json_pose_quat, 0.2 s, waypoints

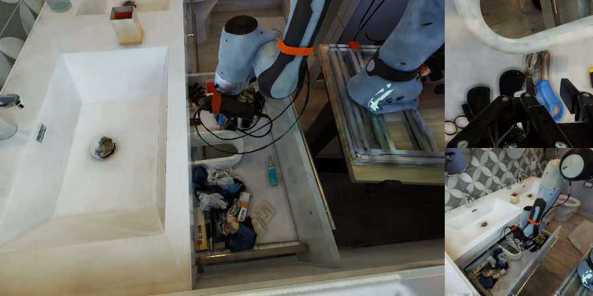R 490 83 -180, 10 4 -99, 99 -13 10, 32. Camera 473 512 435, 2 -45 -89, -100 -5 0
{"arm": {"position": [0.490, 0.083, -0.180], "rotation": [0.018, 0.749, 0.661, 0.053], "gripper": 0.032}}

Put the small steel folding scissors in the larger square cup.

{"arm": {"position": [0.498, 0.099, -0.229], "rotation": [0.010, 0.758, 0.650, 0.053], "gripper": 0.030}}
